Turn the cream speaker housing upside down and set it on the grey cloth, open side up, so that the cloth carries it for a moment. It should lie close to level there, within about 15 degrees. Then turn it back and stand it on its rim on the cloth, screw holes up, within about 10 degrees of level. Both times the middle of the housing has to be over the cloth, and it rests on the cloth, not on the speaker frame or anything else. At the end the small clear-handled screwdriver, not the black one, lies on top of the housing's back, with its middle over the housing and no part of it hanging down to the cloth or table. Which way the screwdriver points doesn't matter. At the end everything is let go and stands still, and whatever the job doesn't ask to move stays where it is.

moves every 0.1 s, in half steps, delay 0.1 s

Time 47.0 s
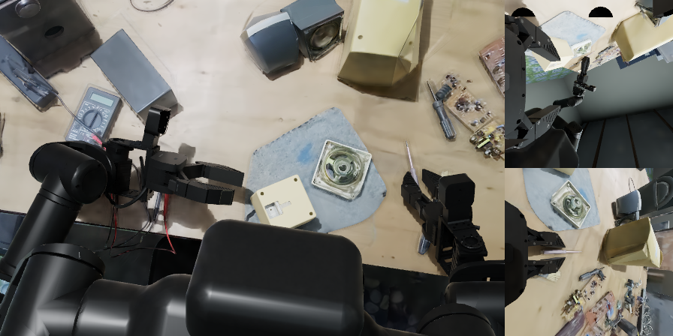C580 R581775295490576564599500516027e581709172 L498741283597496477487409461107e400723230

R500500500
hold
R499500498
hold
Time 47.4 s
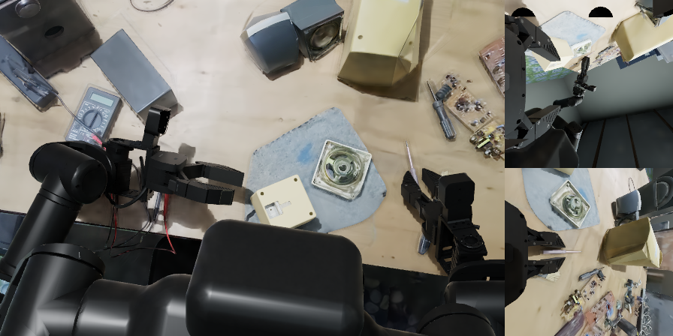C580 R581775295490576564599500516027e581709172 L498741283597496477487409461107e400723230

hold
R500500500500500500474
R500500500500500500474
R500500500500500500482
R500500500500500500491
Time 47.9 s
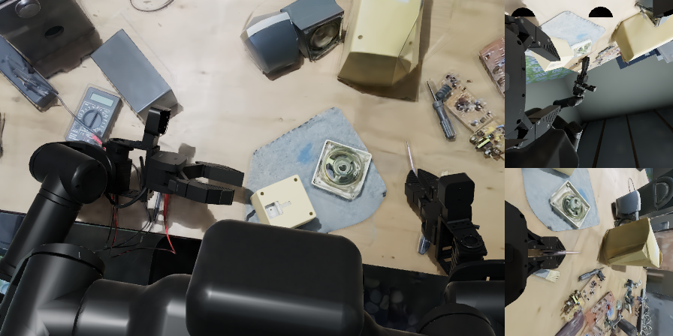C580 R581775295489576564599500516011e581709172 L498741283597496477487409461107e400723230

R500500500500500500490
R500500500500500500490
R495474497500496500490
R489448497500492500490
R479438499504482501490
R470442498505476503490
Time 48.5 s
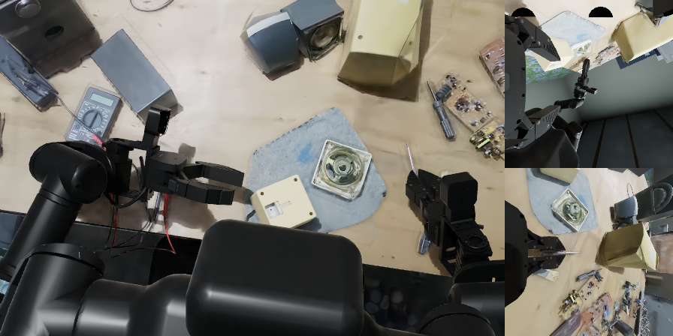C580 R579769295486576563598500521011e583708171 L498741283597496477487409461107e400723230

R462450491502470501490
R456452491502464501490
R452454492502462501490
R454454492502462501490
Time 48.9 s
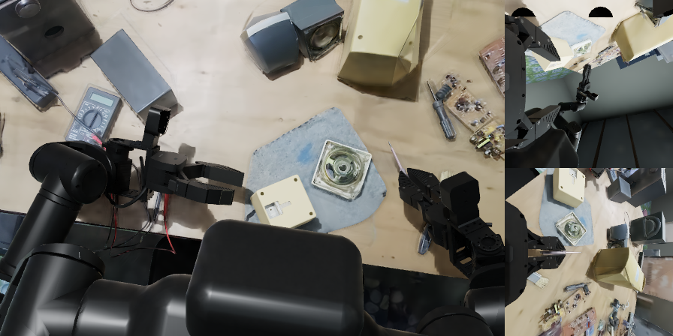C580 R570760293470575559591502542011e592702171 L498741283597496477487409461107e400723230

R452460490503462503490
R452466490503462503490
R452478490503462503490
R454486490502462501490
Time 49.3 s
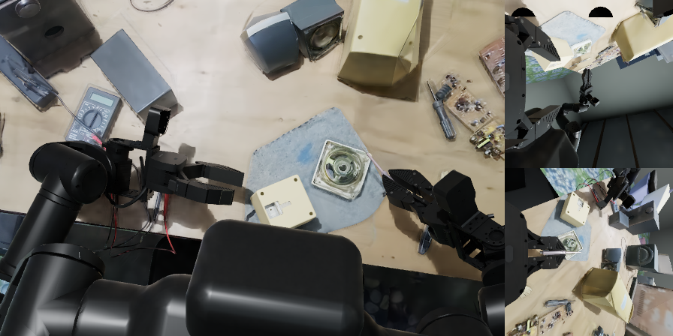C580 R559751291451572549573503568011e603695175 L498741283597496477487409461107e400723230

R453498488502462501490
R451500488503462503490
R451504488501462504490
R452502490503462503490e549482557
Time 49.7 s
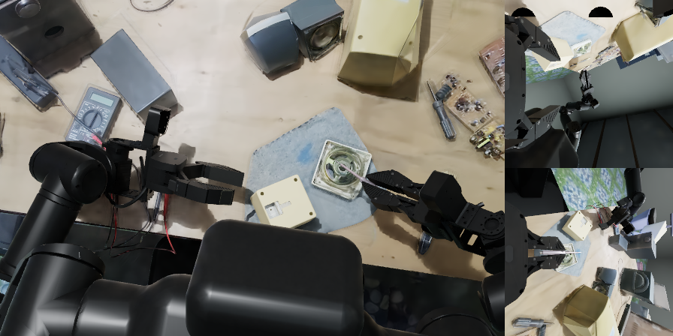C580 R549751288438571534552504586011e612691183 L498741283597496477487409461107e400723230

R452502490503460503490e546484562
R451504488501460502490
R452502492502462501490
R450500491505462503490
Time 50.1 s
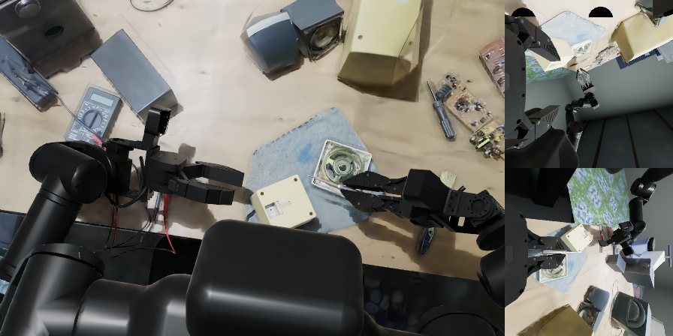C580 R539752285430569516526504596011e620689196 L498741283597496477487409461107e400723230

R450502491503460503490
R452502490503460503490
R453500494505462503490
R451498495503462503490
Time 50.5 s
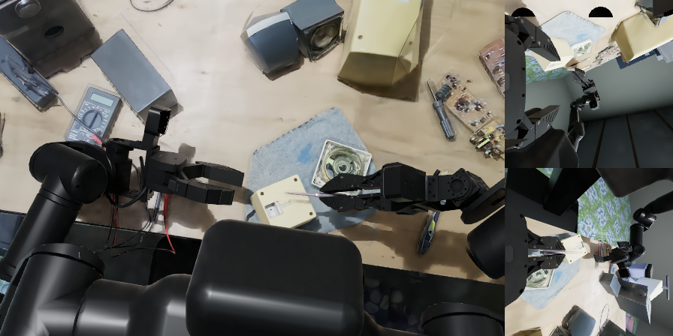C580 R531753282426568499502503600011e623690208 L498741283597496477487409461107e400723230

R467496501503478503490
R470494504505482503490
R470500496503476503490
R466496497503476505490
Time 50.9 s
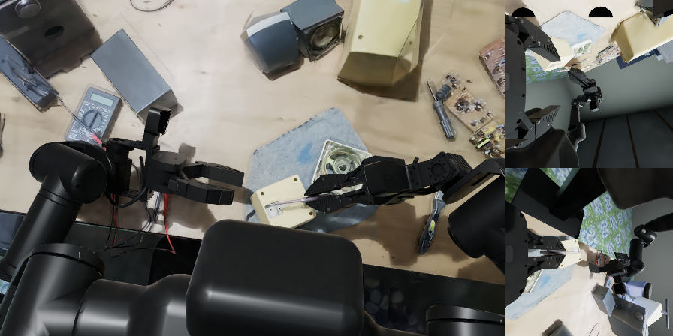C580 R524753281427567486483502598011e620697216 L498741283597496477487409461107e400723230

R480498501503486503490
R482498501502488501490
R483498498501488502490
R481496499501488502490
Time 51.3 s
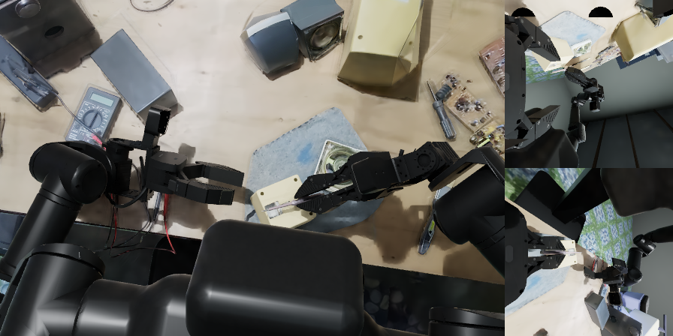C580 R519753280428566478471501596011e616703221 L498741283597496477487409461107e400723230

R485498500502490501490
R485498500502490501490
R485498498501488502490
R483498498501488502490
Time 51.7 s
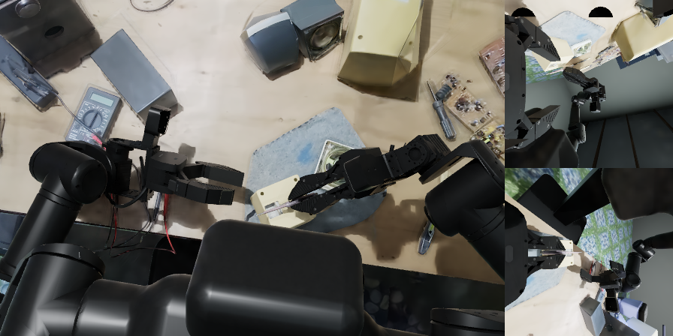C580 R517754279429566473465500594011e614705224 L498741283597496477487409461107e400723230

R490498501502494501490
R494498502
hold
hold
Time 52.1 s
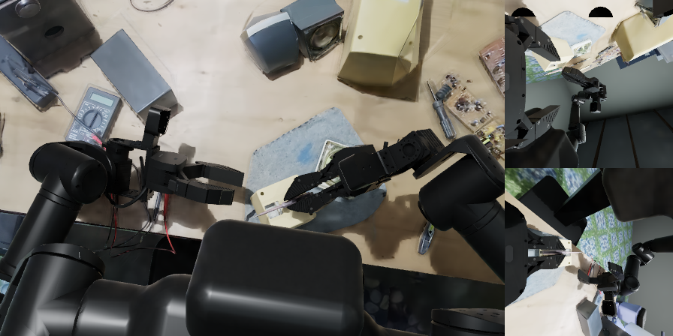C580 R516754279430565471462500592011e613707226 L498741283597496477487409461107e400723230

hold
R498506501
R499516502
R498520501
R498518499
R498510499500498500522
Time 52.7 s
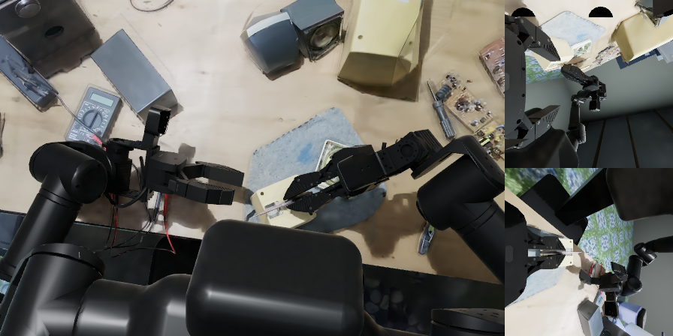C580 R516757280430566471461499592011e612707226 L498741283597496477487409461107e400723230

R498504499500498500522
R498500501501500502519
R500500500500500500508
hold
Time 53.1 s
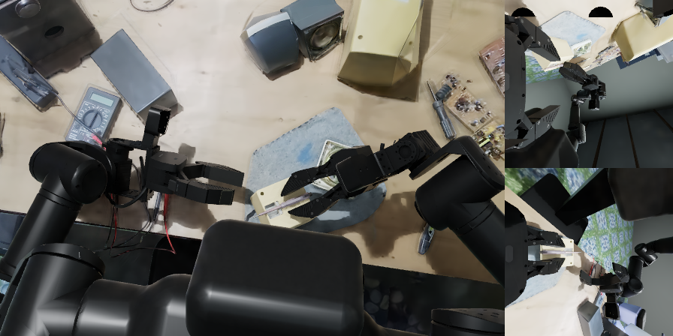C580 R515757280430565471461499592031e612708226 L498741283597496477487409461107e400723230

hold
hold
hold
R502476501
R507454504
